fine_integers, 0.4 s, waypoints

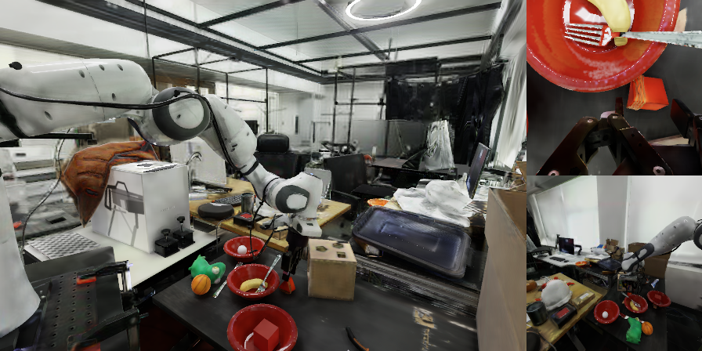R 681 6 59, -19 6 -98, 89 43 -15, 54. Camera 164 -563 564, 57 80 -21, 82 -58 1
68058,647,5879,-15820,-24859,843,5435

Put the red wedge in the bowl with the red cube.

68066,791,2438,-16228,-24961,778,5479
